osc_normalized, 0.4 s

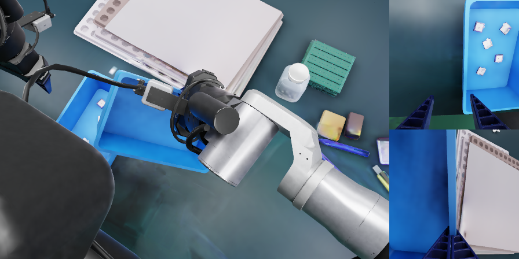R 372 19 243, 25 63 -73, 88 16 44, 4. L 244 316 166, 1 -11 -99, 11 -99 11, 47. Camera 125 -171 943, 27 17 -95, 54 -84 0

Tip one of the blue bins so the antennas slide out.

[-0.162, -0.204, -0.413, -0.505, 0.258, 0.030, 1.00, 0.000, 0.000, 0.000, 0.000, 0.000, 0.000, 0.11]
